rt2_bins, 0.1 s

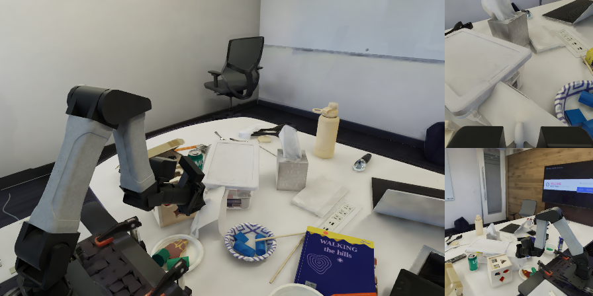R 432 81 106, 89 -12 -44, -21 -96 -18, 7. Camera -23 -464 656, 64 63 -45, 70 -72 -2

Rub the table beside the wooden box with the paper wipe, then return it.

0 124 125 135 138 130 128 255
